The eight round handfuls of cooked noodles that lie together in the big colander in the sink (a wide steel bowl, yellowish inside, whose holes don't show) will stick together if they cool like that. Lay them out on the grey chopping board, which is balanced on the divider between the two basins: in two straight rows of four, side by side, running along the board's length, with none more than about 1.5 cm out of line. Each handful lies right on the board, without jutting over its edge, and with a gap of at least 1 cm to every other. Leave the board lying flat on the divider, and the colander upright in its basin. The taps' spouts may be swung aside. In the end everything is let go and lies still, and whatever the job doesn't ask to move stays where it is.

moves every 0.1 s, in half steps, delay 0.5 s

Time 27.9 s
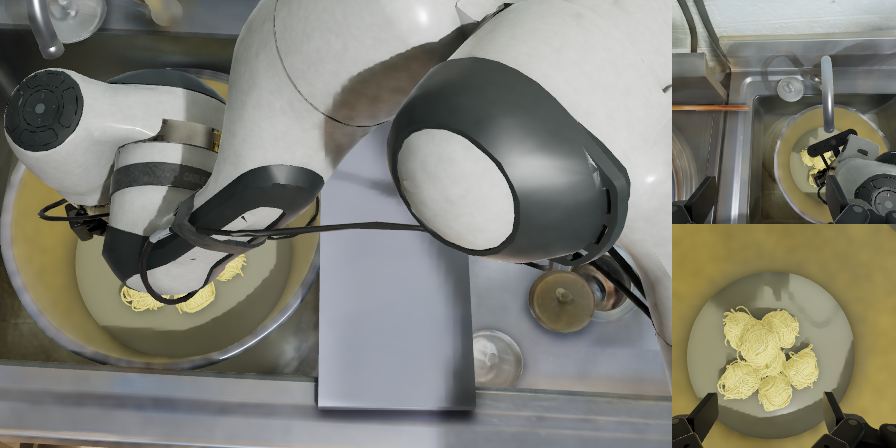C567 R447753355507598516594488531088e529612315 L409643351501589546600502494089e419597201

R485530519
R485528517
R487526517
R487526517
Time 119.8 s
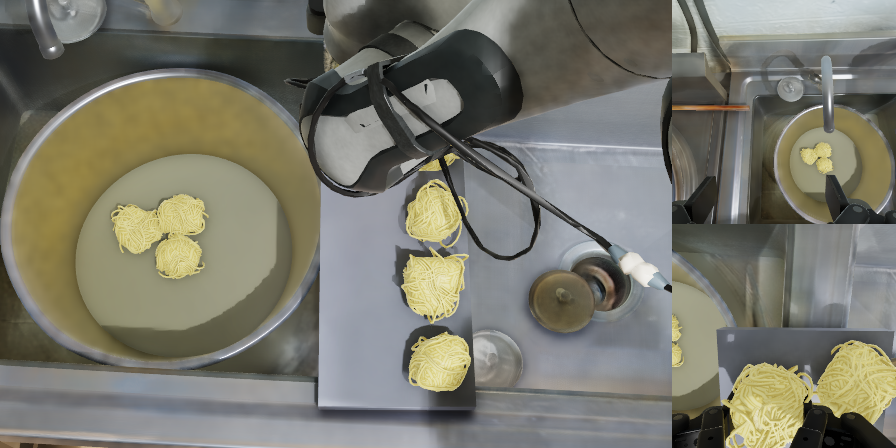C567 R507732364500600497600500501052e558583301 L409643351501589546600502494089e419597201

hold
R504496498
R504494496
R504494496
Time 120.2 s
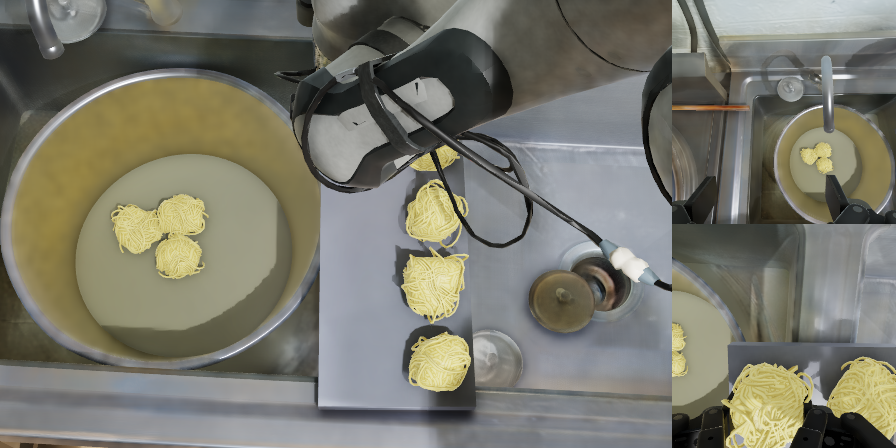C567 R505733368501600500600499501052e556585303 L409643351501589546600502494089e419597201

R504494496
R504494496
R504494496
R504494496
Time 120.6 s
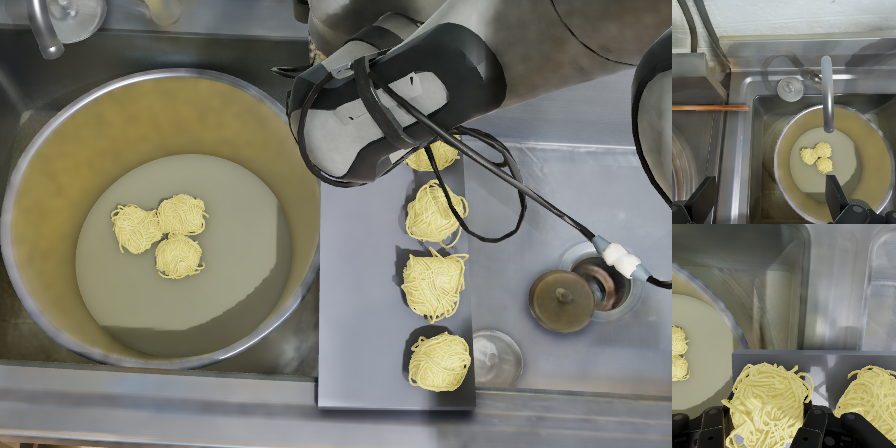C567 R504734369500600500600500501052e556586304 L409643351501589546600502494089e419597201

R504494496
R506494494
R508494492
R508494492
R508496492
R507498490
R507498490
R506498492
R504498496
R502498498500502502514
R500500500500502502513
R500500500500502502513
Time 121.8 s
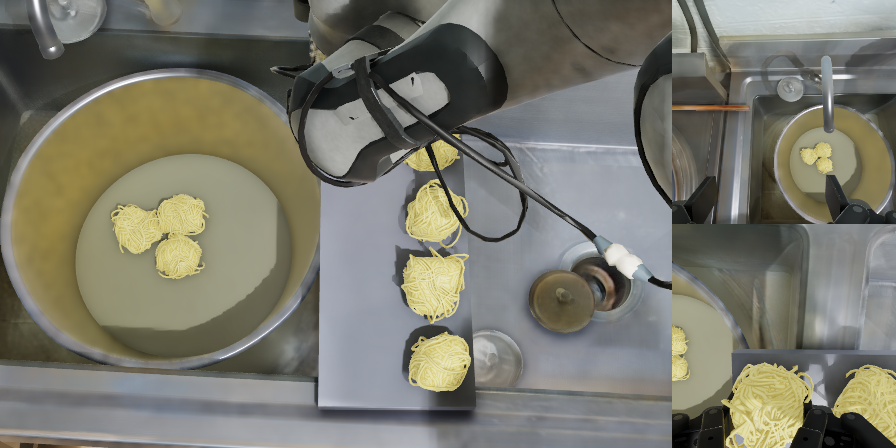C567 R504733369501600500600499501052e556585304 L409643351501589546600502494089e419597201

R498502502500500502506
hold
R498504500
R496504500
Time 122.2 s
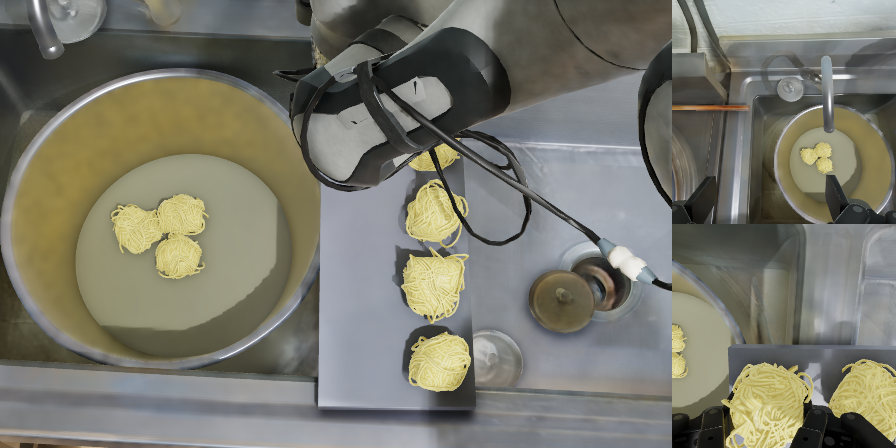C567 R505733368501600500600499501055e556585303 L409643351501589546600502494089e419597201

R496502500
R496502500
R496502500
R496504500
R498484500
R498466500
R498428500
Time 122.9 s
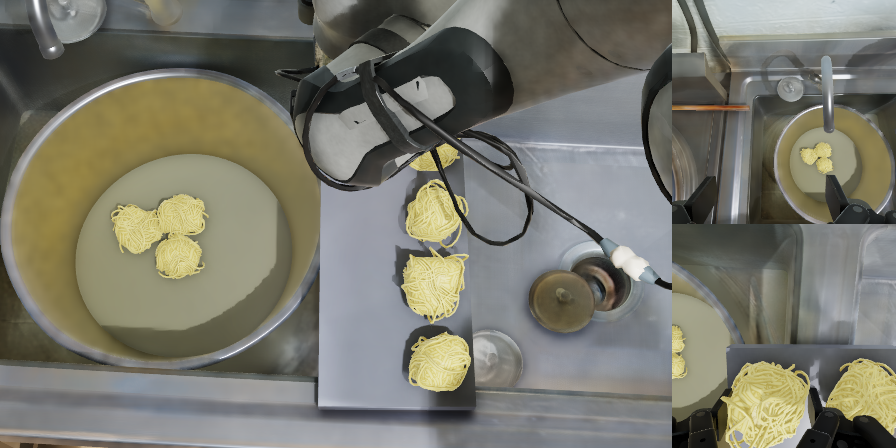C567 R505733368501600500600499501065e557585303 L409643351501589546600502494089e419597201

R502396500
R489378489
R475374479
R450414465500492498512
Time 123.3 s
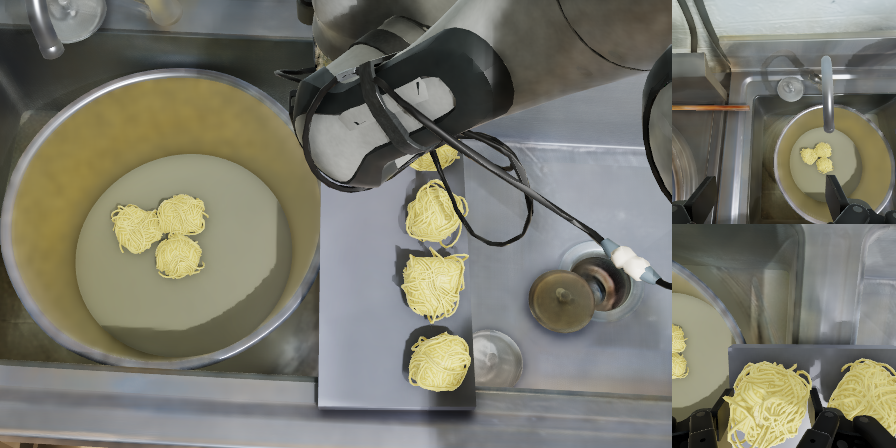C567 R505732368500600500600500501065e557584302 L409643351501589546600502494089e419597201

R431458458500490498512
R431494458498490498511
R427524458498492498509
R424538464498494498509
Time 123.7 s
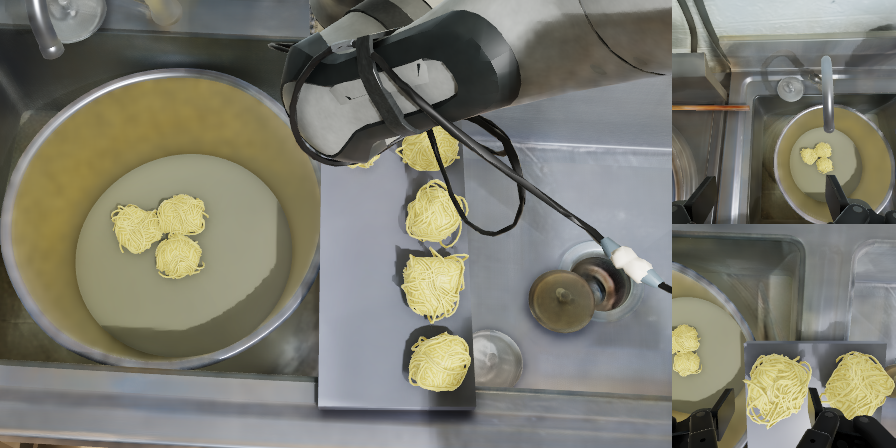C567 R504723369499600501600501500065e558581297 L409643351501589546600502494089e419597201

R429542476500494498508
R423556486502494498500
R419564493502494498500
R422562500
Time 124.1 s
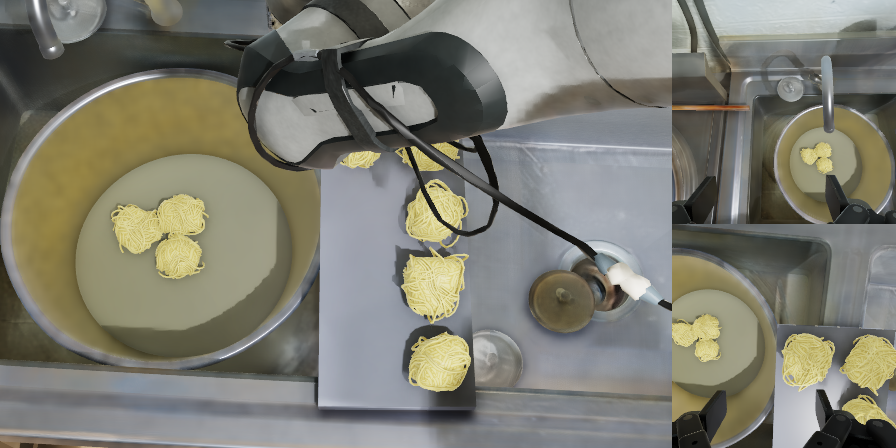C567 R494712363499600503600500505077e557577289 L409643351501589546600502494089e419597201

R420570507502494498500
R423576512502494498500
R431574514502494498500
R431582516502494498500
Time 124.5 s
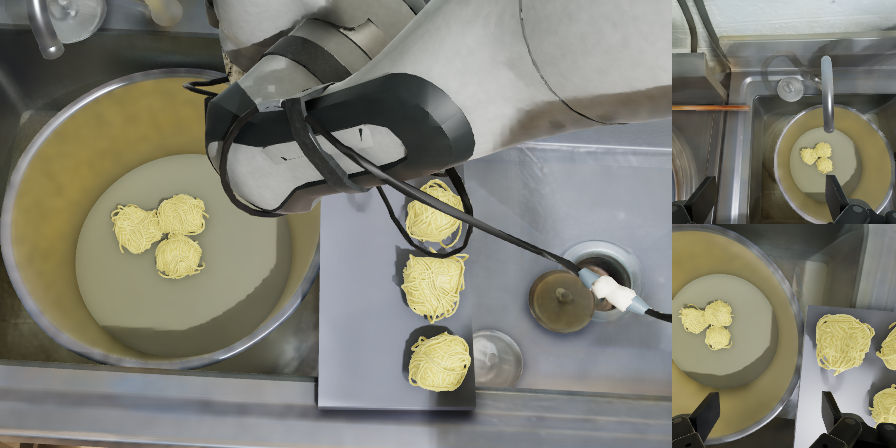C567 R486717357500600503600500509086e554579291 L409643351501589546600502494089e419597201

R431588518504494498500
R437582518504496496500
R437590518504496496500
R437594520504496496500
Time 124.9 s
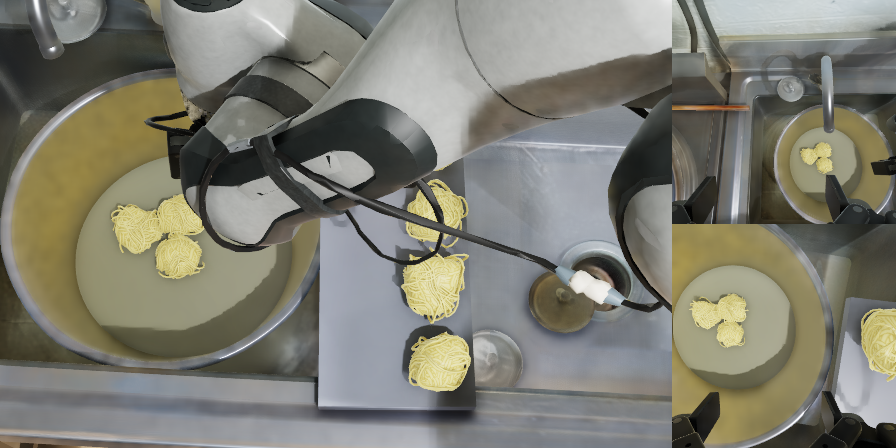C567 R476725354499600503599500512086e549583297 L409643351501589546600502494089e419597201

R443588521506496498500
R441592523506494496500
R441596521506494496500
R445590523506494496500
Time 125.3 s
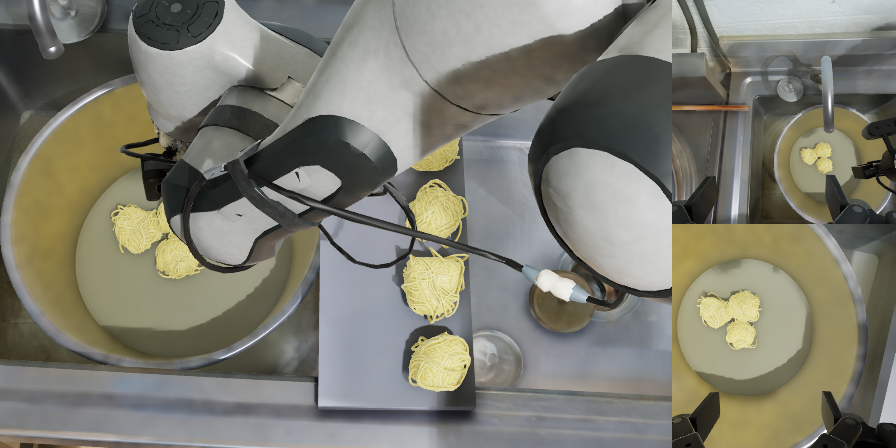C567 R468734353499600503599500516086e543590304 L409643351501589546600502494089e419597201

R443594521506494496500
R445594523508494496500
R449590523508494496500
R461574522508496496500
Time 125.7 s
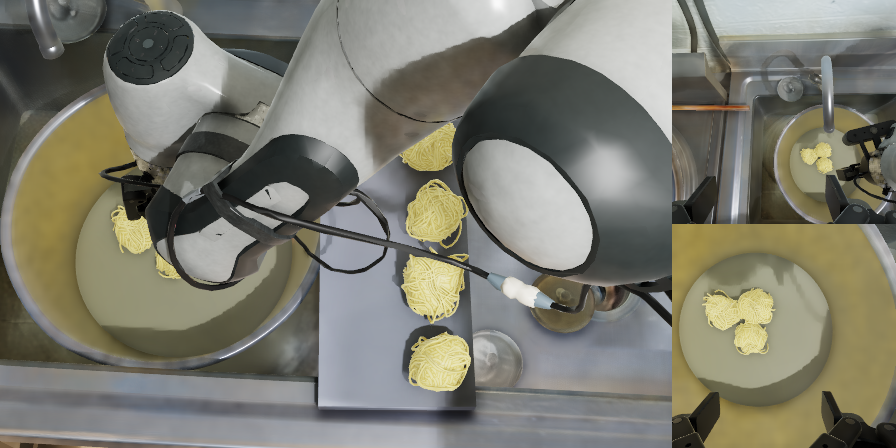C567 R462745352499600503598500518086e536598309 L409643351501589546600502494089e419597201

R469566522506498496500
R475558523508498496500
R479554525508498496500
R481552523508498496500
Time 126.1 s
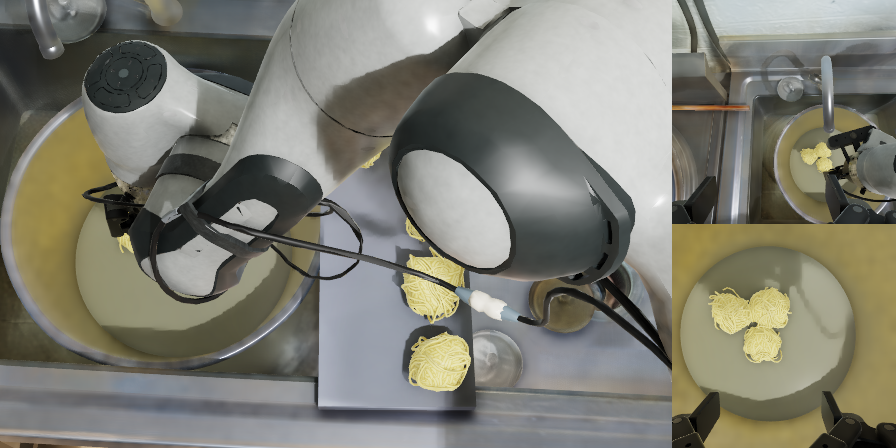C567 R456754352499600503598500521086e530606312 L409643351501589546600502494089e419597201

R483548521508498496500
R485546519508498496500
R487542519508498496500
R487542519508498496500
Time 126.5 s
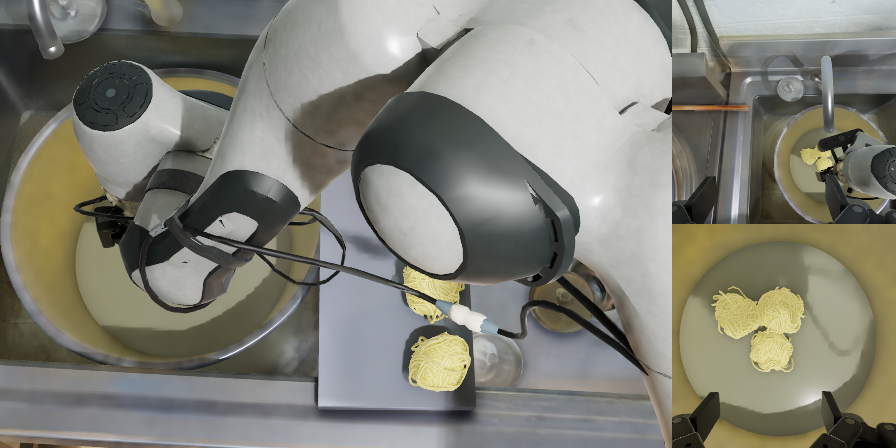C567 R452762353499600503597500523086e525613313 L409643351501589546600502494089e419597201

R487542519506498496500
R489536519506498496500
R491532519506498496500
R493528516508498496500
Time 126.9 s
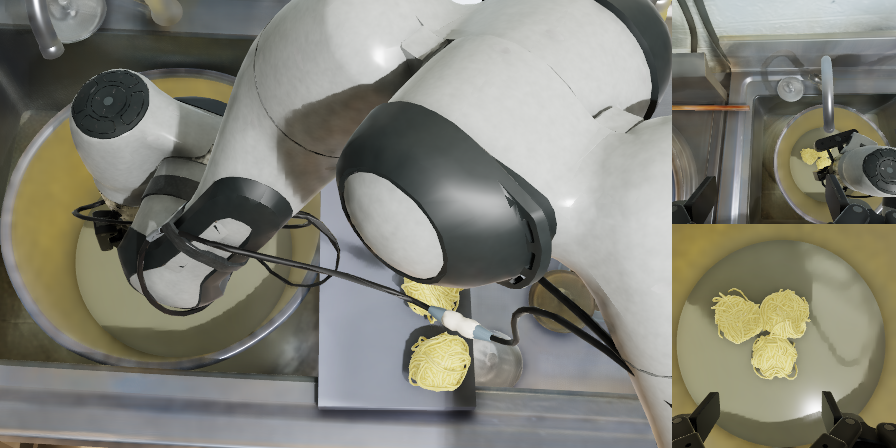C567 R450767353499600504597500523086e523617314 L409643351501589546600502494089e419597201

R493524514508498496500
R495522514508498496500
R495522514508498496500
R495520512506500496500
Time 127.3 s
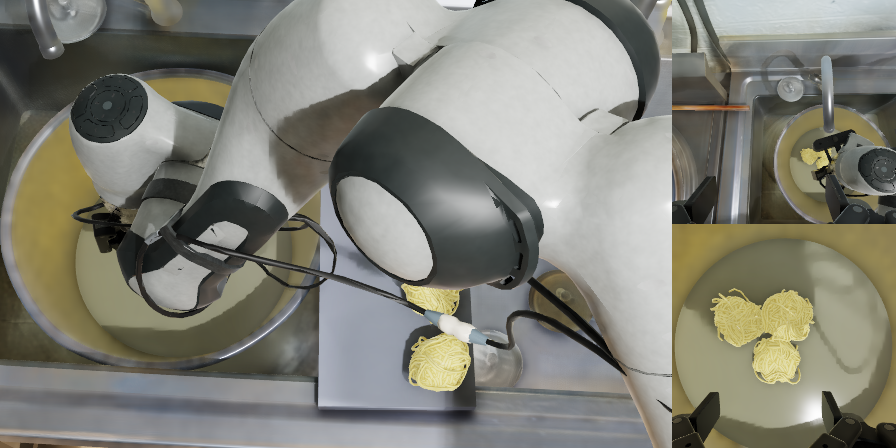C567 R449769354499600504597500523086e522620315 L409643351501589546600502494089e419597201

R494516508
R496510506
R500502504
R504498502
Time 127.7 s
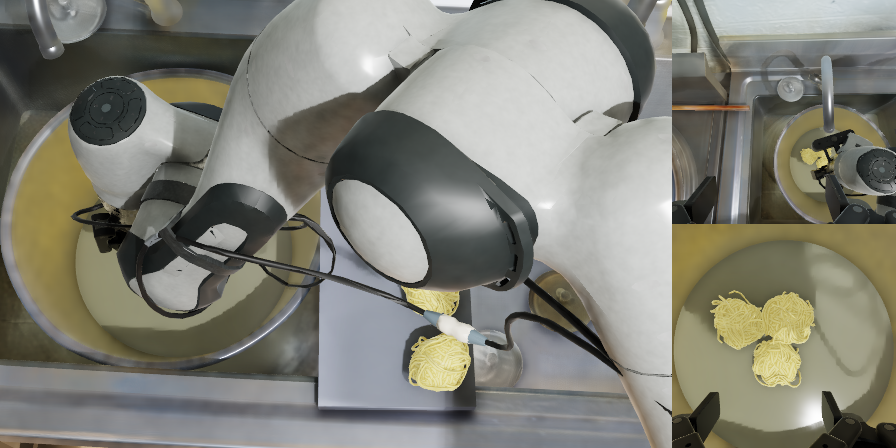C567 R449770354499600505597500524086e522621315 L409643351501589546600502494089e419597201

R506494500
R506494498
R506494498
R506494498
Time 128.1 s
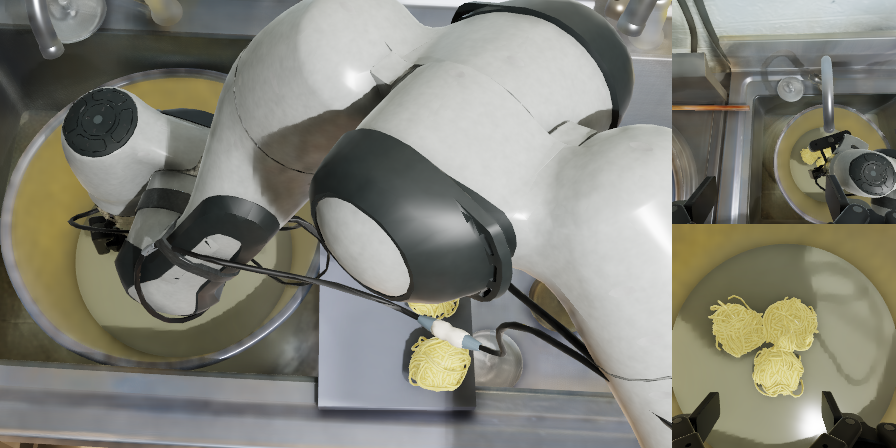C567 R448773356500600507597498524086e519623314 L409643351501589546600502494089e419597201

R504494498
R504494498
R502494498
R502494498
R500520502
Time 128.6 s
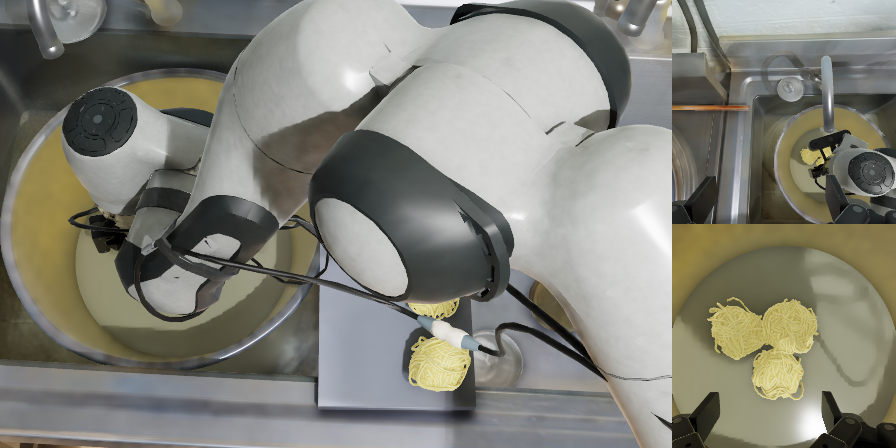C567 R448773356500600507597498524086e519624314 L409643351501589546600502494089e419597201

R498546506
R498568508
R496582508
R490576509
R486570509
R483562511502498506500
R483554511502496506500
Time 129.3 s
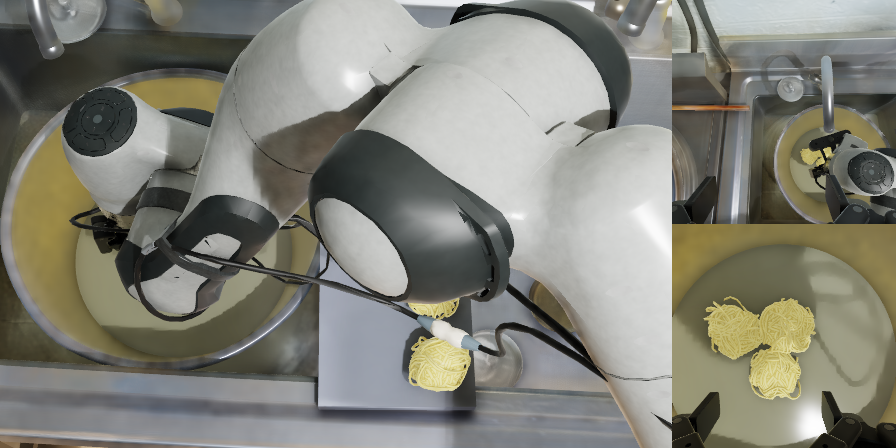C567 R449774356501600507597497523086e519625314 L409643351501589546600502494089e419597201

R484548509502496506500
R484540509502496504500
R486536507502496504500
R486536507502496504500
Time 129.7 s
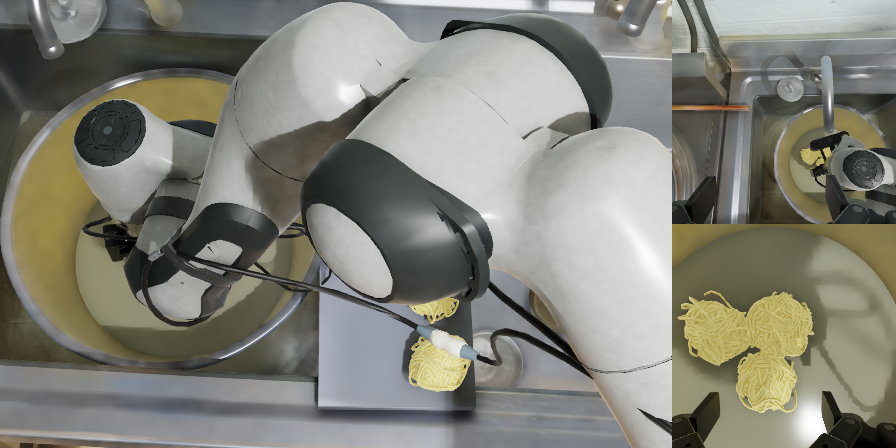C567 R450782356503600506597496522086e518630316 L409643351501589546600502494089e419597201

R490538505502496504500
R490540505502496504500
R490538505502496504500
R488532505504496504500
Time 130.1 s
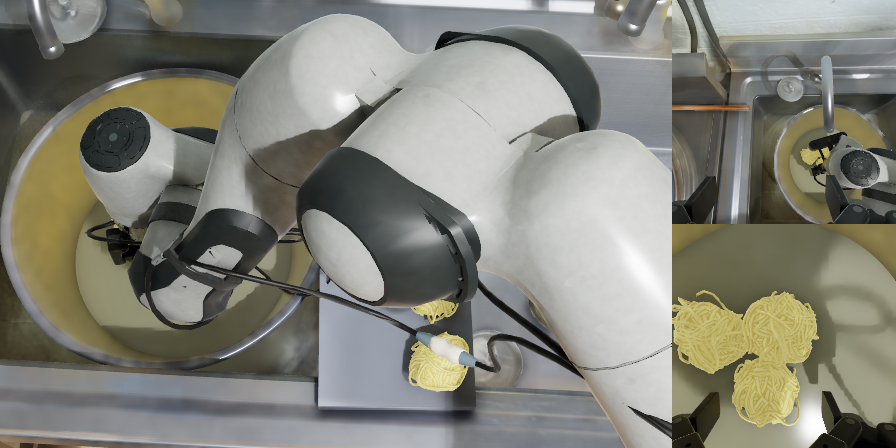C567 R450786357502600506598496522086e517634317 L409643351501589546600502494089e419597201

R486528505504494506500
R486524505504496506500
R488522505502496504500
R490520505
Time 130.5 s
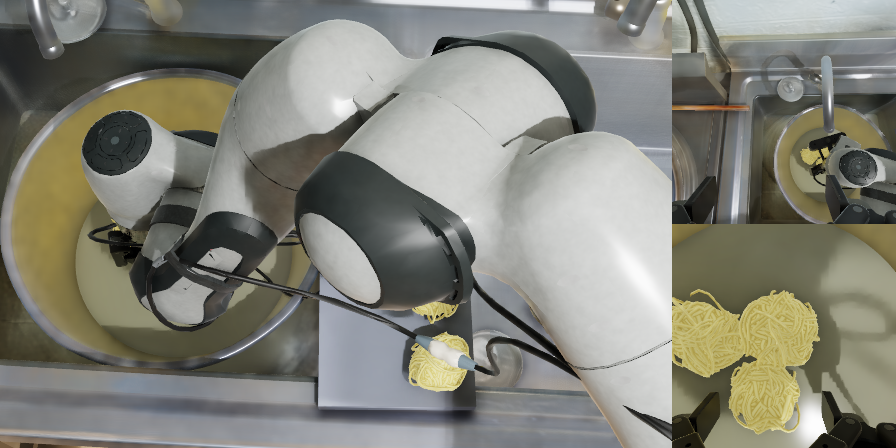C567 R450788357503600505598496522086e517636317 L409643351501589546600502494089e419597201

R490520503
R492516502
R494510502
R498502502
